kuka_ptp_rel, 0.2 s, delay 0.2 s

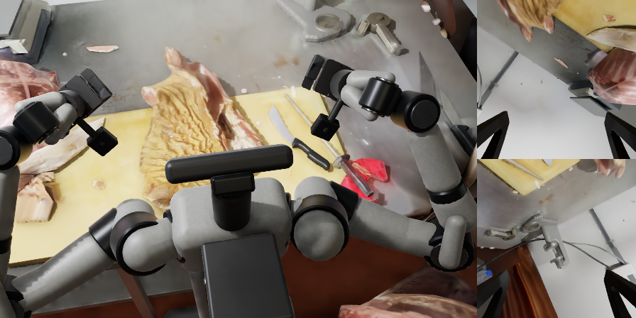R joints 40 73 125 -140 31 -38 -92, 278 -245 378, 78 1 -63, 29 88 38, 89. L joints 38 74 114 -138 26 -35 -88, 308 258 366, 74 -7 -66, -33 83 -46, 89. Camera -364 48 1040, 58 -9 -81, -16 -99 0

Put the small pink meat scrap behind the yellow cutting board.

L: PTP_REL {A1 -3.78, A2 0.69, A3 -7.92, A4 0.79, A5 -2.36, A6 0.27, A7 1.64}
